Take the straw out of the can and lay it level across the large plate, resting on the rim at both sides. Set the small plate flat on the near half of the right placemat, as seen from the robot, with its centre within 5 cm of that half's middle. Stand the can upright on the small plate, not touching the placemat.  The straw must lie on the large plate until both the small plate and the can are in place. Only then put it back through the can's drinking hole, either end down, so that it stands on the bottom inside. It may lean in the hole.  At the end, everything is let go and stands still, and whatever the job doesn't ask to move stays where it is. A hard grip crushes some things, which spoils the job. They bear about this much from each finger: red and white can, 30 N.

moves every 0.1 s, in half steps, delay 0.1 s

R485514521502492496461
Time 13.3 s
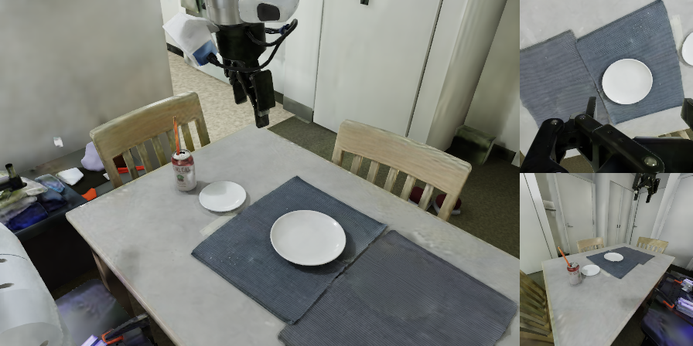C537 R497587402510599505458499591084e406519312

R467526544502484494461
R458534555505478490463
R452540565505474488473
R451542567507472488483
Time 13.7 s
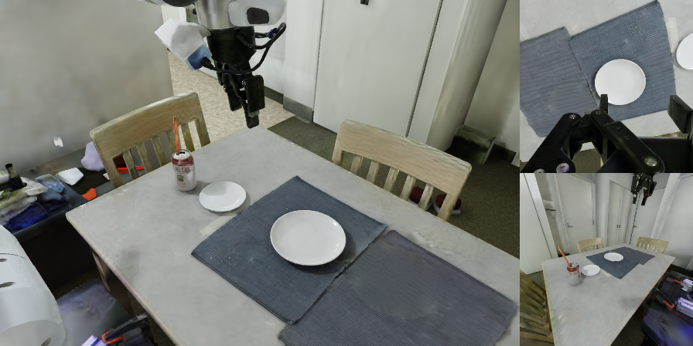C537 R492590408511599506452500588058e406519312

R451542567507470488492
R462532552507476490500
R462532554507476490500
R462534558507474488500
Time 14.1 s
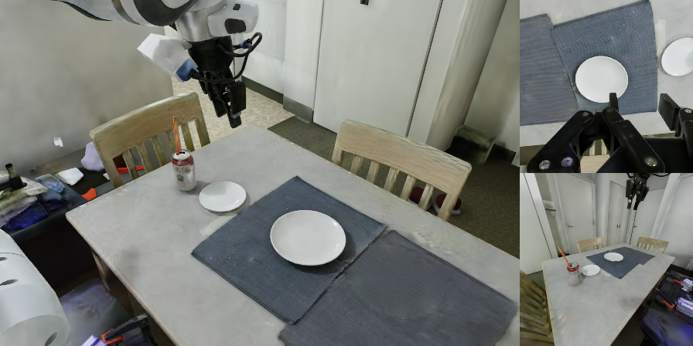C537 R485596417515598510442501581045e406519312

R455540567507470488500
R462534556505476490500
R462536556505476490500
R464536560505474488500
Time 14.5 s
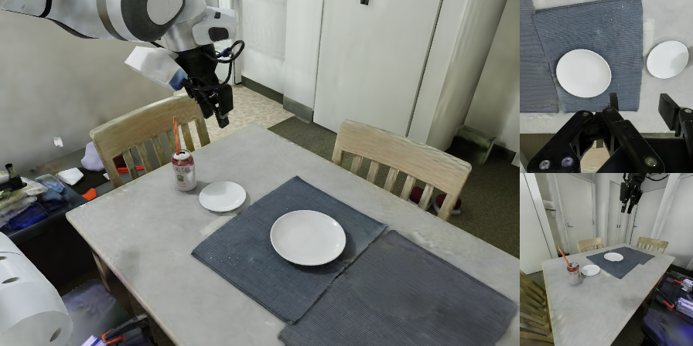C537 R478602426518597515433501574045e407519313

R460538565507470486500
R466532554505474488500
R466534556505474488500
R466534560505474486500
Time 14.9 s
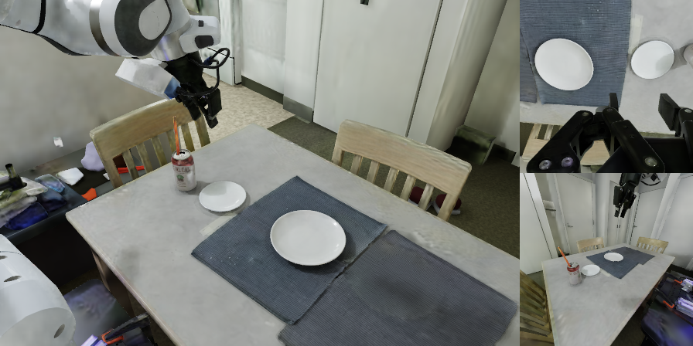C537 R471607435520596519424502565045e408519316

R461538568505470484500
R466532556503476488500
R464534558505474488500
R464534562505474488500
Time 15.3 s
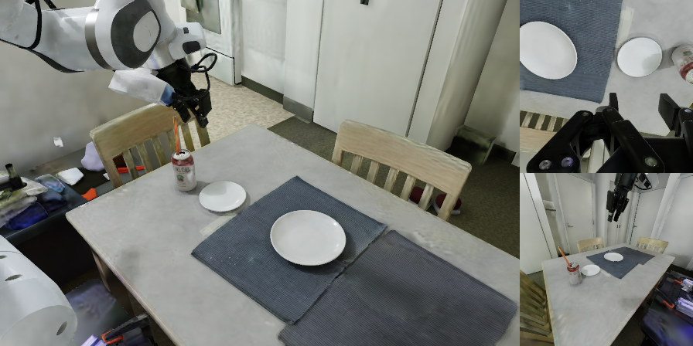C537 R464612443522595524417506556045e410518320

R459538569507472486500
R466534558505476488500
R464536562505476488500
R462536566507476488500
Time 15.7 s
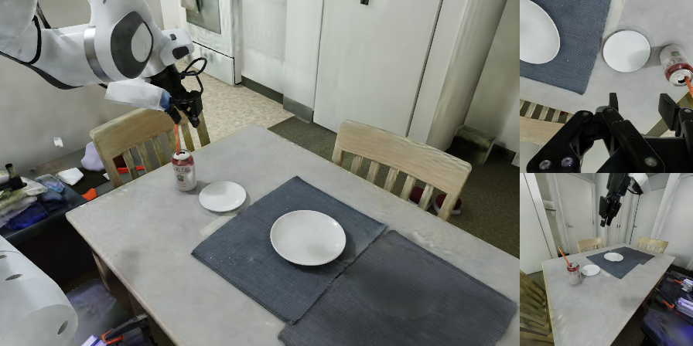C537 R458618452524593529411509545045e413518326

R455536575507474488500
R464530566507480492500
R463530570507480492500
R463528576507478490500
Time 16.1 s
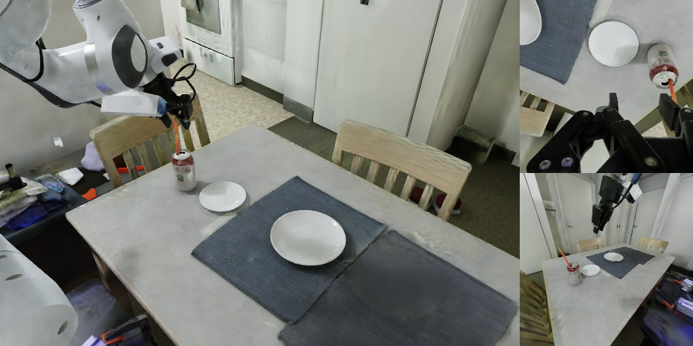C537 R451624459525591533407513533045e416518332

R458532583507476488500
R467526574507480492500
R465530576508480495500
R464530582509478493500
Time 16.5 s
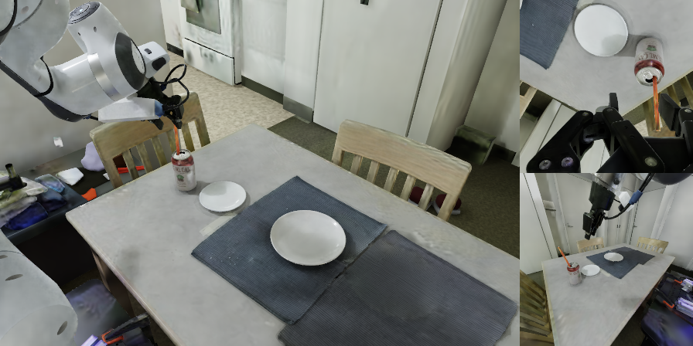C537 R444629468526589538404518522045e421520339

R460532584509478493500
R465528576506480494500
R465524570506482496500
R470518564506484496500
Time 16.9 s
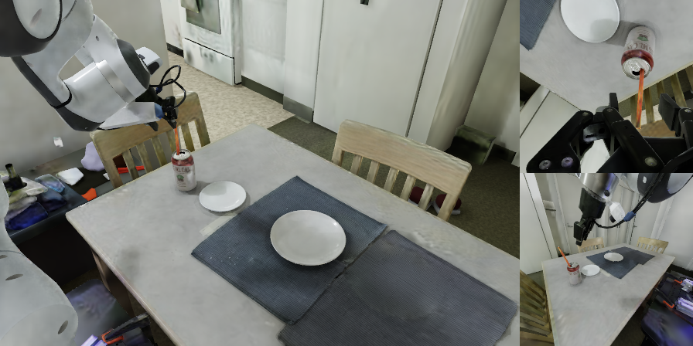C537 R439634476525587543403522511045e426522348

R472514558506488496500
R479512551506490498500
R483508545506492498500
R489506539506492498500
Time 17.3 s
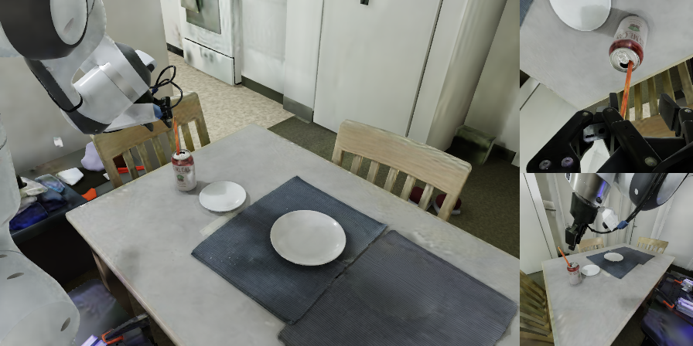C537 R434637482524586545403524505045e429525353

R492504536506494498500
R492502534506494498500
R492502532506494498500
R492500532506494498500
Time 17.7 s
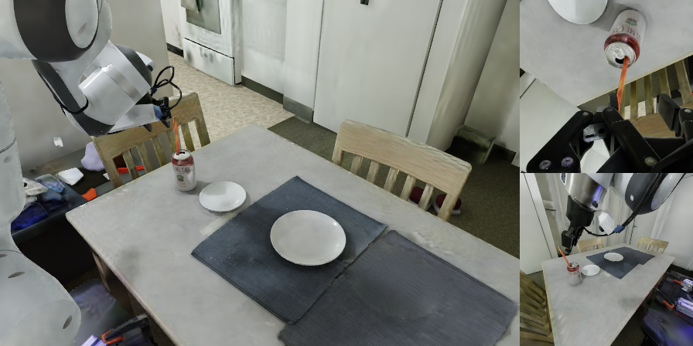C537 R433639484523585547403525502045e431526356

R494498526504496498500
R499496522
R501494520
R503494516
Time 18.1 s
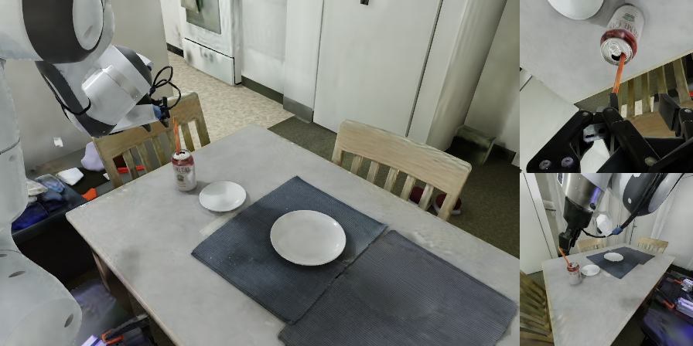C537 R431639486522585547403525500045e431527358

R505494516
R503496512
R501498508
R500498504
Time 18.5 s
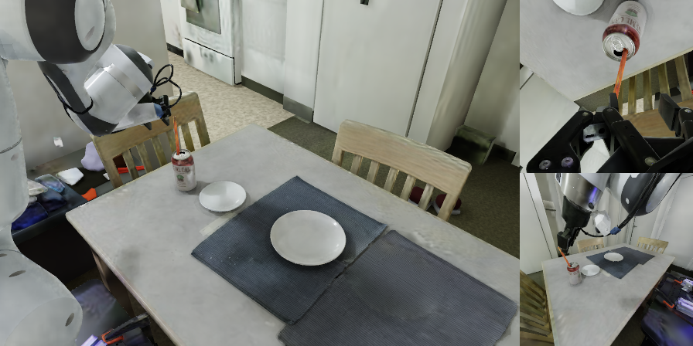C537 R432639488523584548404526500045e431527358

hold
hold
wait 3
R508500505493502508500
R517498509485502517500
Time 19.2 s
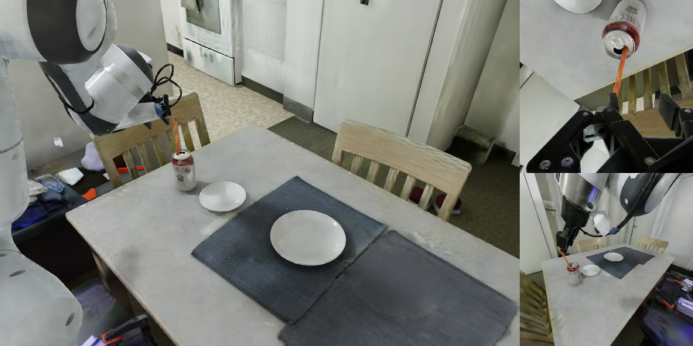C537 R432639488523584549403526500045e432528359

R525496512478502523500
R529498514476502522500
R523502512477500518500
R510504505481498515500
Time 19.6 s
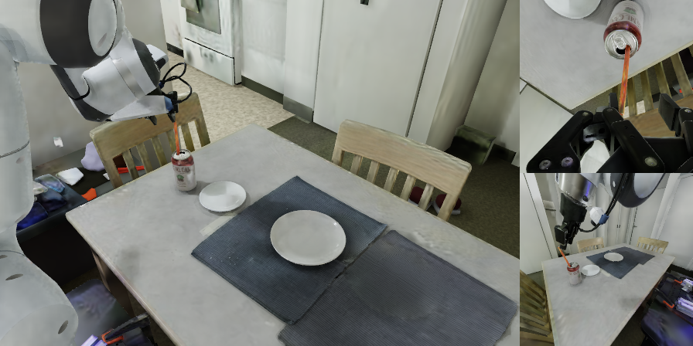C537 R436637490516589543401516502045e435528359

R504506502481498515500
R504504500481498515500
R506502500479498517500
R508500503479498517500
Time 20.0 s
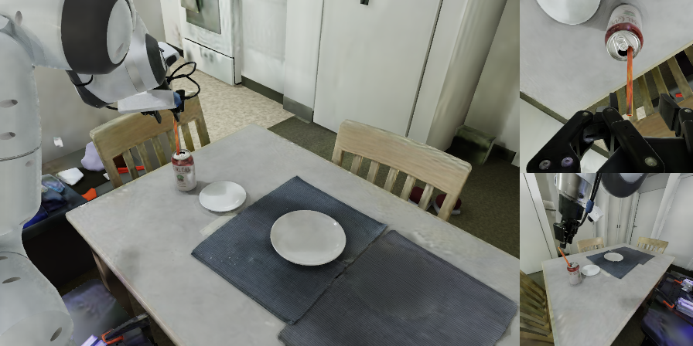C537 R438638492511592537401510503045e438530361

R502500500483496515500
R496500500487496511500
R490502495489494507500
R487502491491494507500
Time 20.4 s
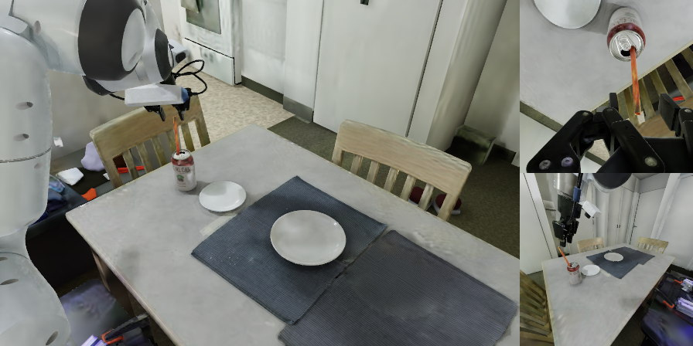C537 R441637493507594533400506503045e441532363

R487500489492494505500
R489500487492496505500
R493498489494496504500
R496498494
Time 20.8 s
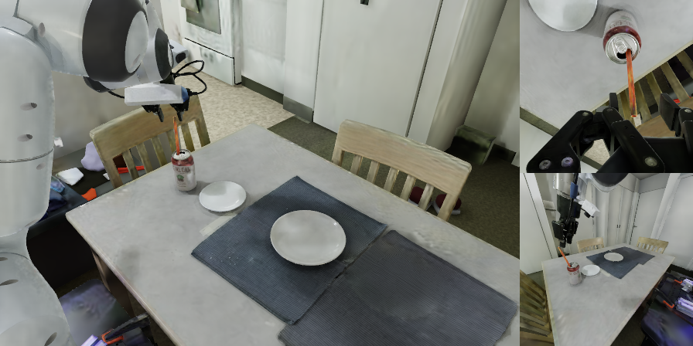C537 R439638493505595530400504502045e441532363

hold
hold
hold
hold
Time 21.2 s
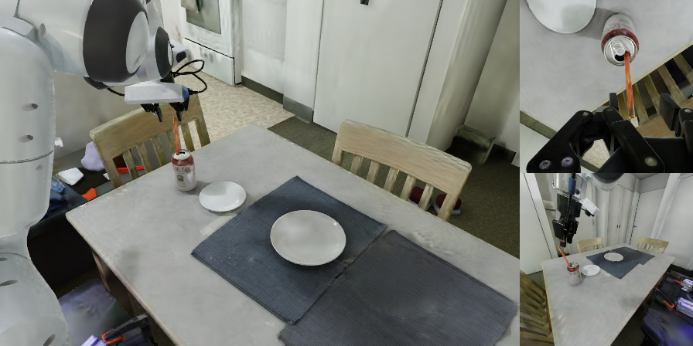C537 R439637492504596529400504500045e442532363

hold
R500522506
R501542512
R503564520
R504572528
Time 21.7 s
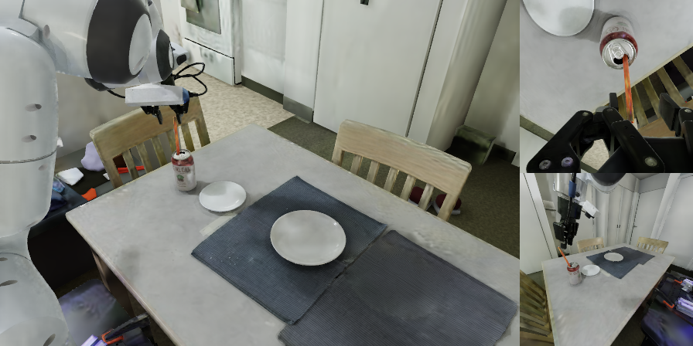C537 R439640492502596528400503500045e442533364

R506570534506502496500
R504556536508502497500
R504544534510502497500
R504534530510504497500
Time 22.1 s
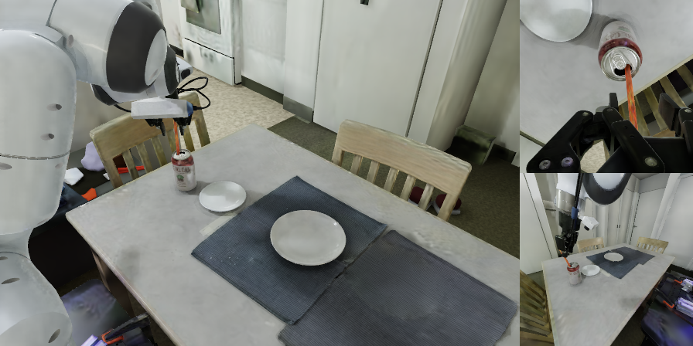C537 R439650493501596526400502499045e445538369

R504526526508504495500
R502522524508504495500
R502520524508504495500
R502520524508504495500
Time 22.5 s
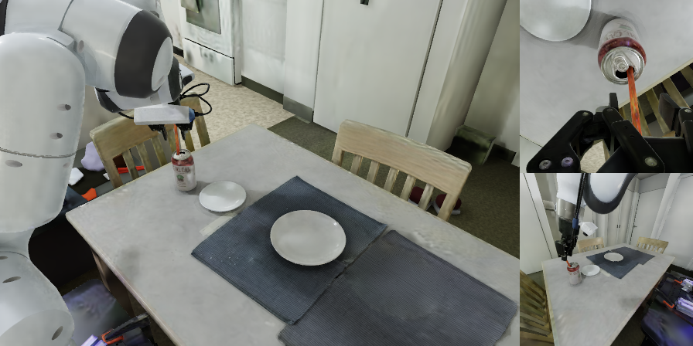C537 R439654495502596527400502499045e446541372

R503520522508502497500
R503518522508502497500
R503512520508502497500
R503508518508502495500
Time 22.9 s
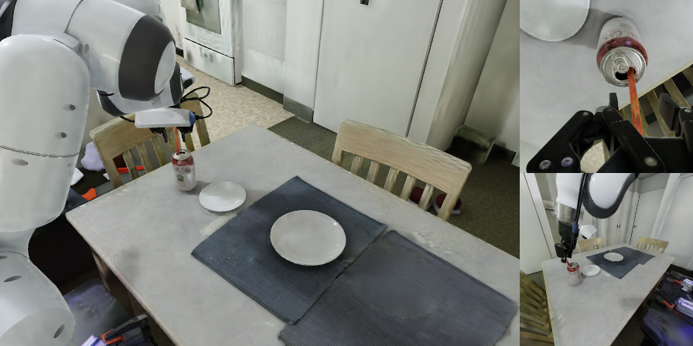C537 R439657496501596527400502499045e447542373

R503504516508502495500
R501502514508502495500
R501500514508504495500
R501500514508504495500
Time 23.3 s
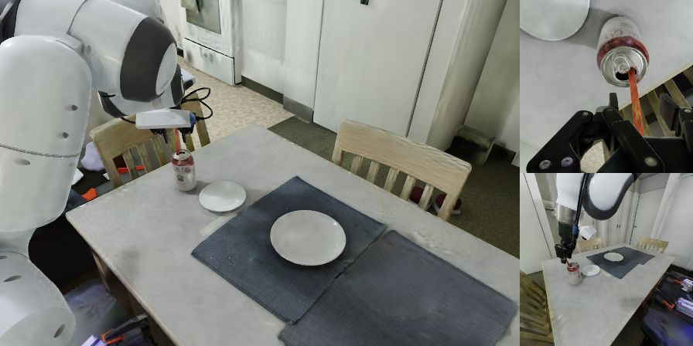C537 R439658497502596528400502499045e447543374

R501502510506502496500
R500500506
hold
hold
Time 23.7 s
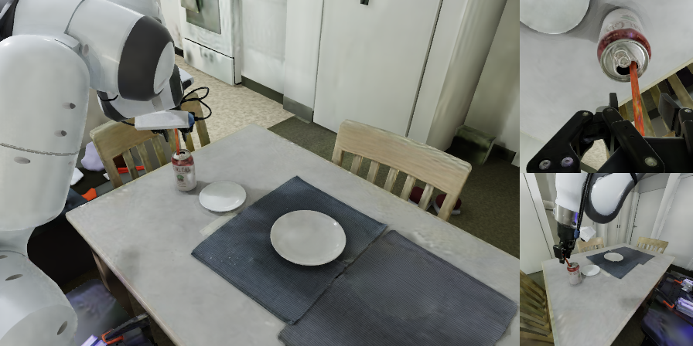C537 R439658498504595530400504500045e446543375

hold
hold
hold
R500500498500500500460
R500500498500500500460
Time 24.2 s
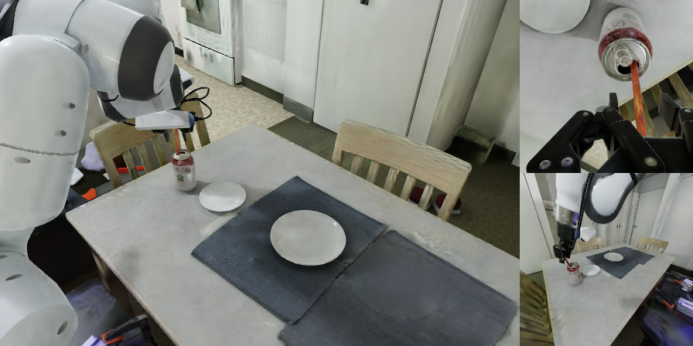C537 R440658499504595531400504500043e446543375

R500500498500500500460
R500500498500500500467
R500500498500500500477
R500500498500500500486
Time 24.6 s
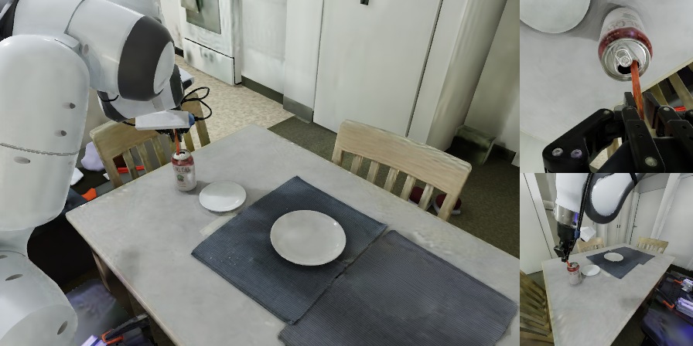C537 R440658499504595531400504500011e446543375

R500500498500500500491
R500500498500500500491
R500500498500500500491
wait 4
R502480504
R505458508
R505432518
R504408524
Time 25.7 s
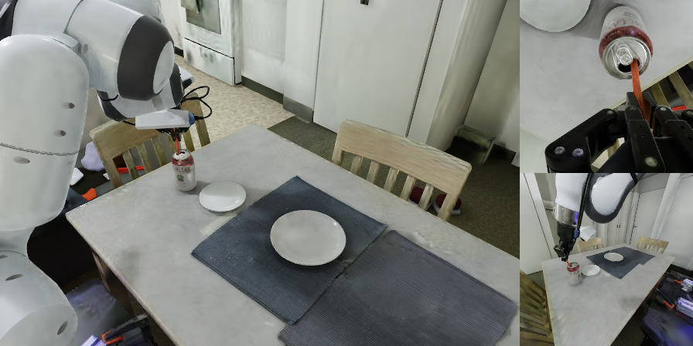C537 R440656499504595532400504500008e446542374

R502394524
R498388524494498502491
R494386524492498501491
R492388524492496503491
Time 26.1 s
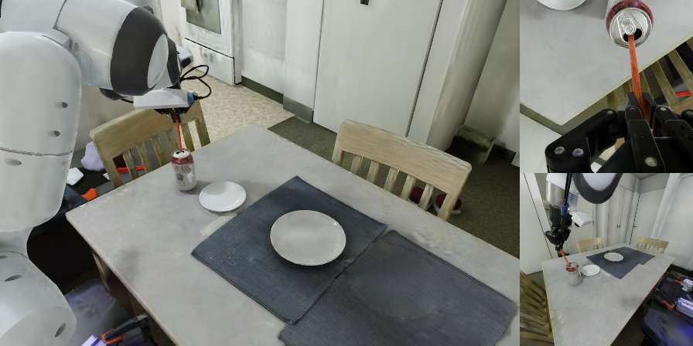C537 R441642504506594534400505502008e444540372

R490390523492496503491
R490392523492496505491
R514416501482490501491
R536438478472484498491
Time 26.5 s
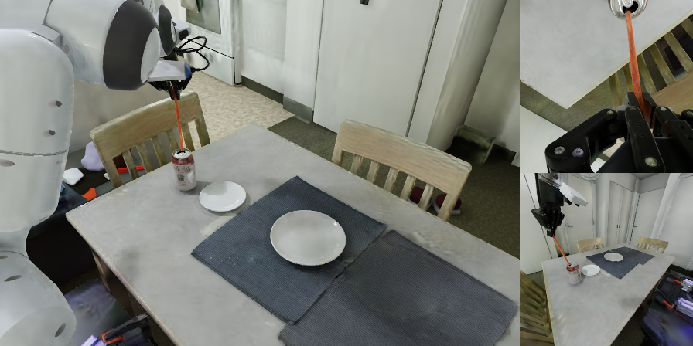C537 R441627508507594533400506503008e442538371

R551476457466482496491
R556504446466480498491
R556526442466480498491
R537524456474484502491
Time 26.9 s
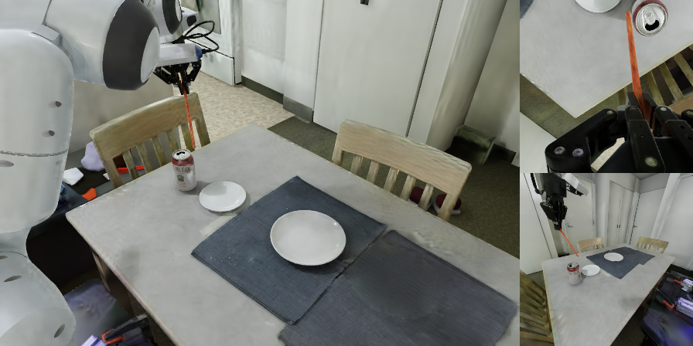C537 R450623503511597521401512496008e443538370

R537526456472484502491
R541526453470482500491
R552530445468480498491
R539520460476484500491
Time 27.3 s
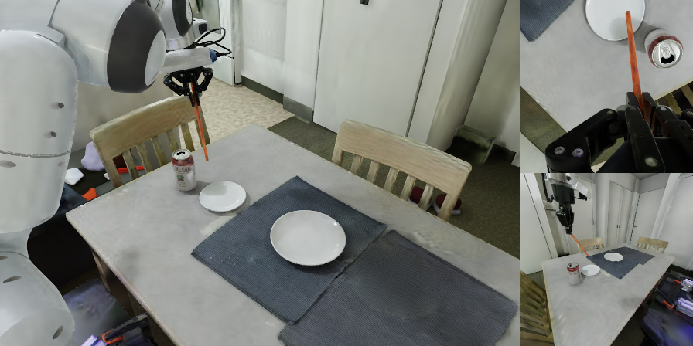C537 R458628495513599510402514489008e444539370

R543524459474482498491
R549526455472482496491
R558530448468480494491
R543522463474484496491
